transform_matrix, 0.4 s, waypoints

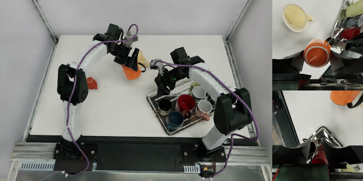R 278 -96 132, 1 69 -73, 92 -29 -26, 50. L 425 49 129, 16 -61 -77, -60 -68 41, 86. Camera -182 -6 940, 49 3 -87, 2 -100 -2
right matrix: 0.387 0.922 0.012 0.278 0.667 -0.289 0.687 -0.096 0.637 -0.258 -0.727 0.132; gripper: 0.050
left matrix: 0.781 -0.603 0.163 0.425 -0.399 -0.682 -0.613 0.049 0.480 0.414 -0.773 0.129; gripper: 0.086

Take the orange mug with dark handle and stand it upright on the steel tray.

right matrix: 0.560 0.821 0.112 0.295 0.329 -0.344 0.879 -0.076 0.761 -0.455 -0.463 0.156
left matrix: 0.870 -0.454 0.191 0.406 -0.131 -0.587 -0.799 0.029 0.475 0.671 -0.570 0.174; gripper: 0.045
